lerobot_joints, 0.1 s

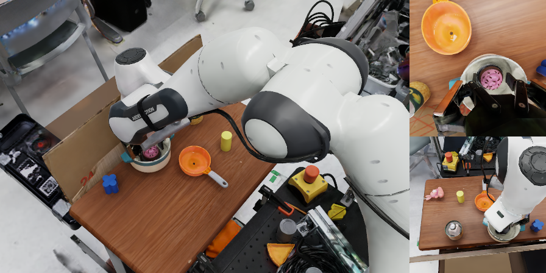R joints 5 39 -2 -99 2 135 9, 654 38 34, -5 1 -100, 12 99 0, 66. Camera 89 405 954, 43 -44 -79, -72 -70 0
{"j1.pos": 4.9, "j2.pos": 38.5, "j3.pos": -2.0, "j4.pos": -99.5, "j5.pos": 1.9, "j6.pos": 135.3, "j7.pos": 8.7, "grip.pos": 75}

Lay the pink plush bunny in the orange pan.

{"j1.pos": 5.2, "j2.pos": 37.5, "j3.pos": -2.3, "j4.pos": -100.2, "j5.pos": 1.5, "j6.pos": 135.3, "j7.pos": 9.1, "grip.pos": 75}
